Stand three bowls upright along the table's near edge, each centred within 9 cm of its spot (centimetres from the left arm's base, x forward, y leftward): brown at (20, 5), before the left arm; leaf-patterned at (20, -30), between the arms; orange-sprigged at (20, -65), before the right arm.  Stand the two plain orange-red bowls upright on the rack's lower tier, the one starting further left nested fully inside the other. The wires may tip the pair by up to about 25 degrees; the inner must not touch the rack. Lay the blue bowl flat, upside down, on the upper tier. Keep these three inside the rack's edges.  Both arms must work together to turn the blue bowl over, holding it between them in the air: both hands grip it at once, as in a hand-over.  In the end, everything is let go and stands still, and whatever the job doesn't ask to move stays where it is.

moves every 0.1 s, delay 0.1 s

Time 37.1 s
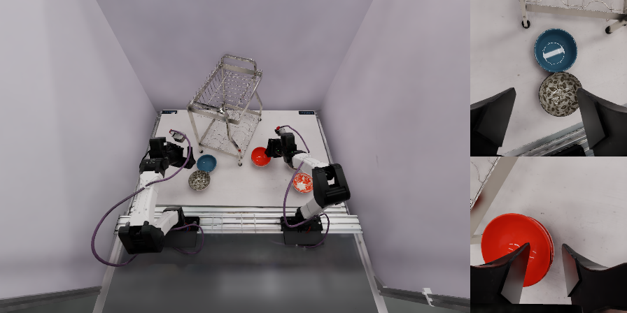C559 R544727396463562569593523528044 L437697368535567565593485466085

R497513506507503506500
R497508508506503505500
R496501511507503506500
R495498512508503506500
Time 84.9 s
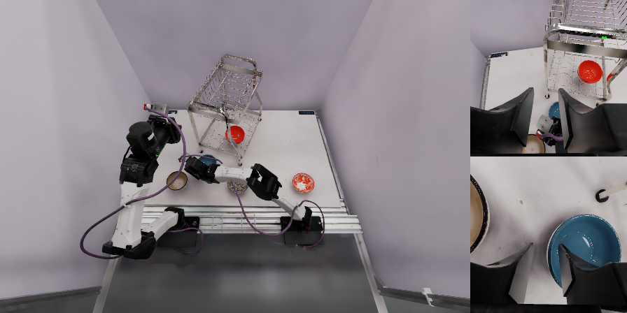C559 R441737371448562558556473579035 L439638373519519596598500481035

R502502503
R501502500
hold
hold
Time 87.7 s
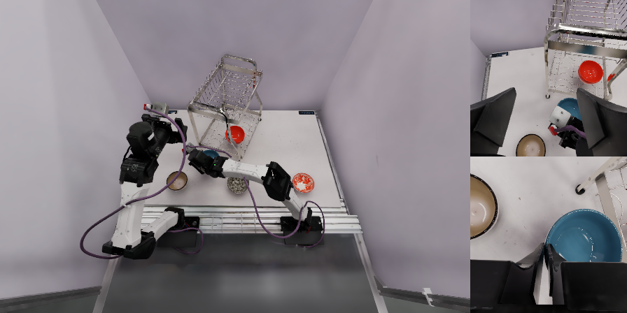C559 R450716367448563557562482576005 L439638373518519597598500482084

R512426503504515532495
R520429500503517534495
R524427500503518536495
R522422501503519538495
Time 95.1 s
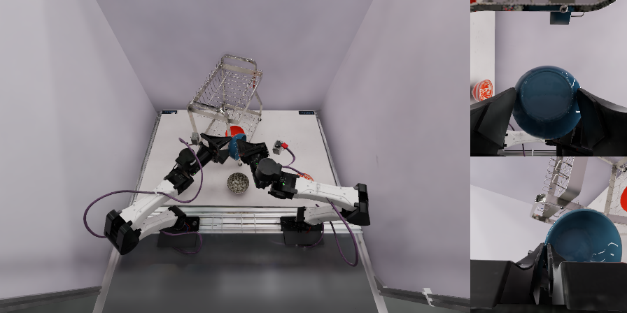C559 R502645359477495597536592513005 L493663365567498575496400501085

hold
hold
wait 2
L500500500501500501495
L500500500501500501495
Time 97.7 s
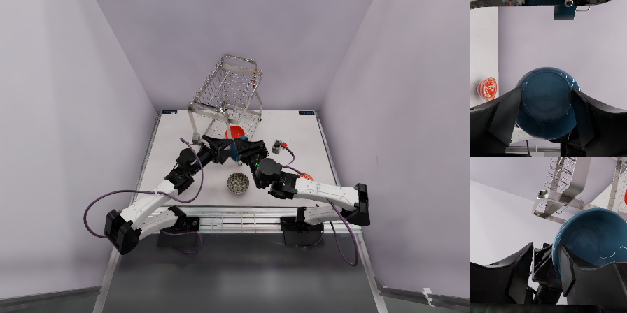C559 R500645358474495596535592514035 L494665364569500573499400501070

R505502503500504499500 L497493503499497496490
R505502502500503499500 L496493504499497496490
R517502496 L497493503499497496490
R531503490 L498494503500498497490
R542504484 L487491506502498501490
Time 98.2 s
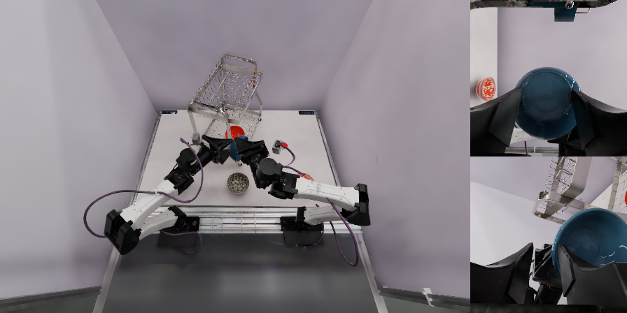C559 R502644358475494597534593515035 L493664365568500574497400502070

R547506480499502497500 L475488510505498505490
R534510485499502495500 L473487509506498506490
R531517486498502492500 L479481503509499511490
R530521487498502490500 L490474495511502514490
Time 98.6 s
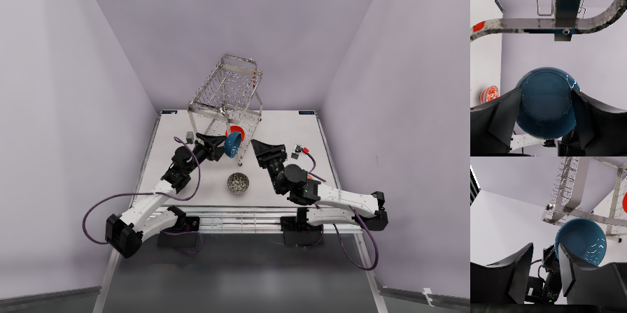C559 R517639352476491597527595516035 L486664369562501578499400502070

R529524486498501488500 L495472492512504516490
R520521491498501489500 L491471494514502519490
R510518497498502490500 L488474495514500523490
R499520501498502489500 L487476495515499526490
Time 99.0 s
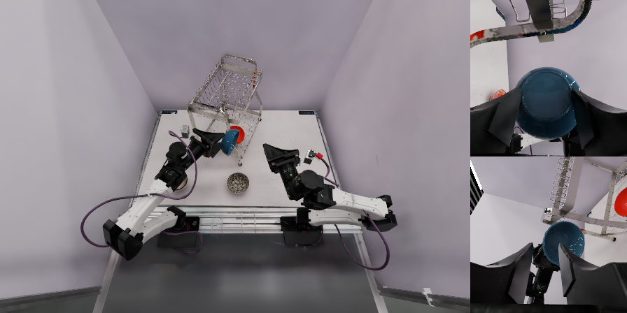C559 R527639347476491597526595515035 L484657368563501578511401492070

R494520501499501489500 L487475495516498528490
R494517501499500490500 L485478496516497529490
R494516501499500491500 L484480498515496530490
R494514501499500492500 L484482499515495530490
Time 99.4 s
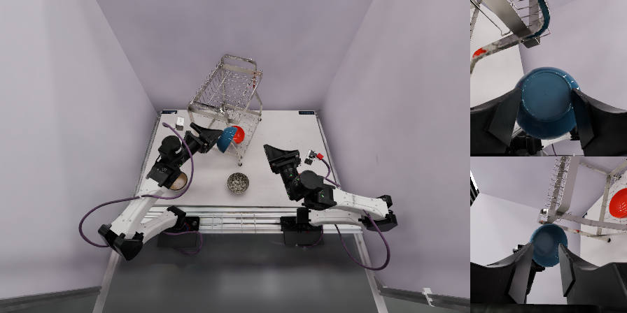C559 R527641348477493597530594514035 L481648367562502579532408477070

R496511500500500494500 L485484501514495530490
R498506500500500496500 L486487502514495530490
L487488502513496531490
R502497500 L487486501513496531490
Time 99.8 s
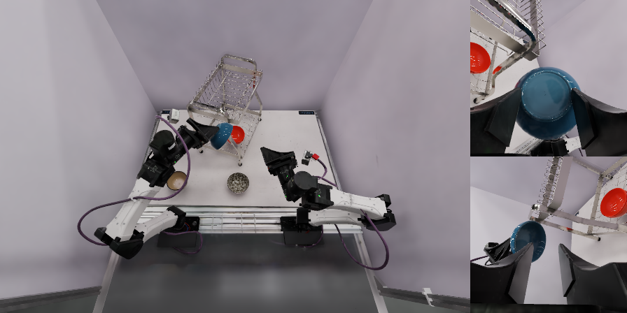C559 R525645348476495597537592514035 L476640367556504583554422467070

R502496500 L487483500514496531490
R502496500 L486482500515496530490
R502496500 L485483500515495530490
R502496500 L485483501514495531490
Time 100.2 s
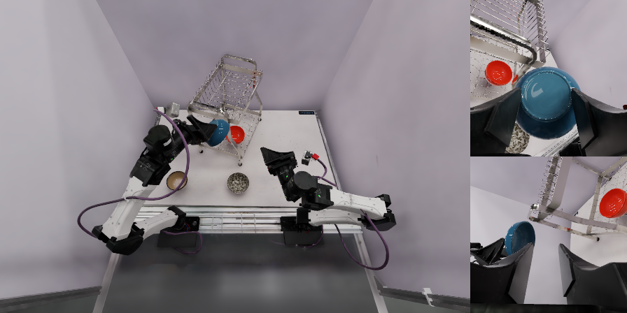C559 R525646348476495597537592514035 L472632366552505585571443460070

R501496500 L485482502514495531490
R501496500 L484479504515495531490
R501496500 L484479506515495530490
R501496500 L485475514516495529490
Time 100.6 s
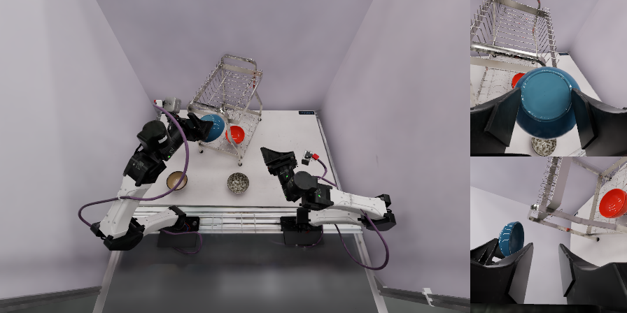C559 R525646348476495597537592514035 L469625366547505588584467457070

R501496500 L489473520515495527490
R501496500 L492478520512496522490
R501497500 L496484522509497516490
R501498500 L496490521506498511490
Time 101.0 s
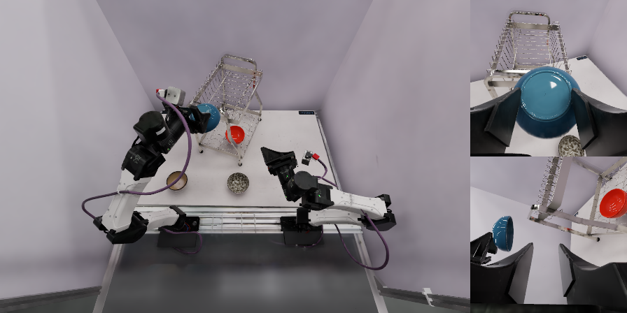C559 R526645348476495597537592514035 L467617370544502590589490456070

L497489520505499507490
L500487518505500505490
L502486514505502503490
L503485511506502502490
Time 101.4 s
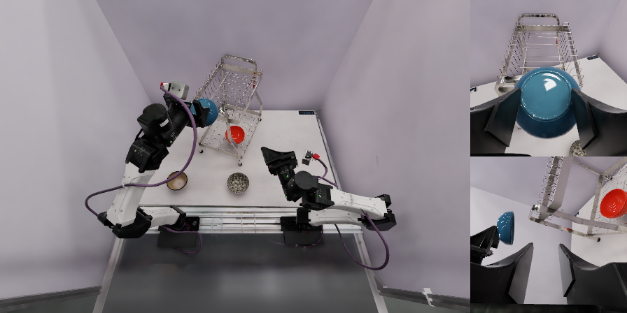C559 R526645348476495597537592514035 L466616376540503591591496460070

L502484510506502502490
L502483510506502502490
L502482510506502502490
L502484510506502501490
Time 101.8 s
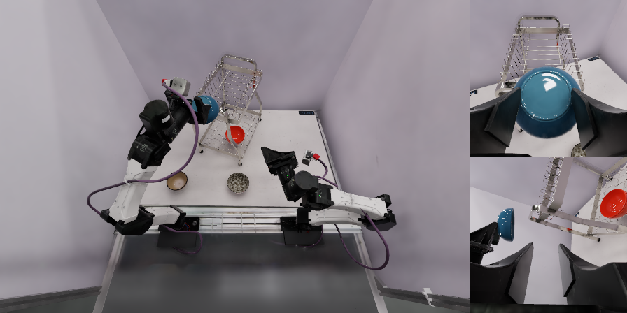C559 R526645348476495597537592514035 L467615379540502591591496460070

L502486507506502502490
L501487504505502502490
L501488503505502502490
L501488502505502502490
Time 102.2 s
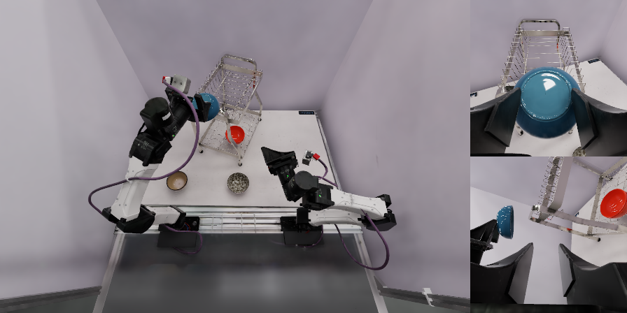C559 R526645348476495597537592514035 L467614380541501591591496460070

L501489502505502502490
L500489502505502502490
L500490502504501501490
L500492501503501501490
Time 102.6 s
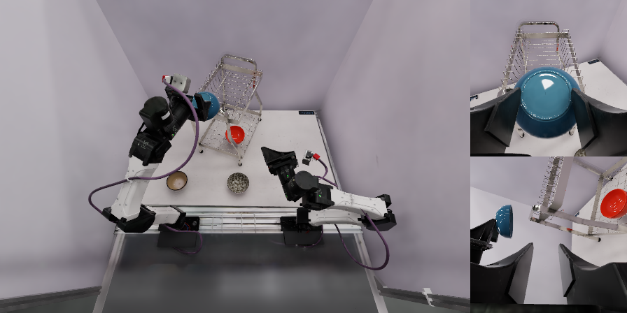C559 R526645348476495597536592514035 L467613381541500591591498459070

L501496500
hold
hold
L500502501
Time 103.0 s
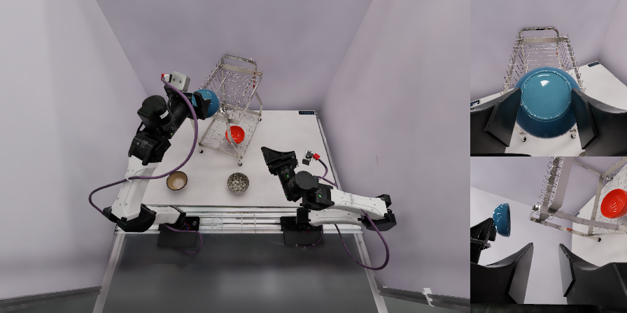C559 R526645348476495597536592514035 L467611381542498591591500458070

L500502501
L500502501
L499502501
hold
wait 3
